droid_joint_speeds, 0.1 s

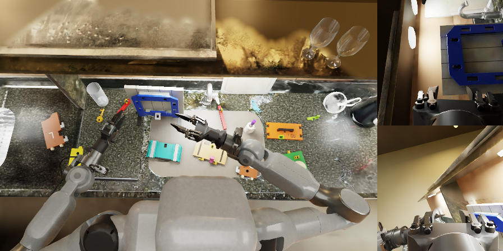R joints -32 19 -23 128 87 7 -19, 384 34 332, 35 93 13, 88 -28 -38, 52. L joints 125 -28 -68 -134 35 0 -9, 425 250 265, 89 -45 -5, -3 6 -100, 58. Camera 50 -5 1217, 33 -1 -94, 1 -100 1

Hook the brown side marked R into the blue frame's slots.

[-0.03, -0.23, 0.04, 0.09, -0.93, 0.06, -0.34, 0.42, 0.00, 0.00, 0.00, 0.00, 0.00, 0.00, 0.00, 0.35]
